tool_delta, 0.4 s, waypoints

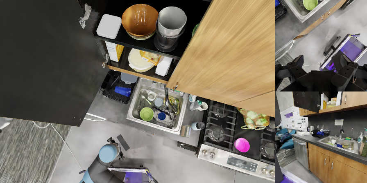R -136 1026 -83, 2 100 0, 59 -1 -81, 85. Camera 1686, -1 96 27, 100 1 0

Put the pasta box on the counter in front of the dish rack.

R524482496506507497500
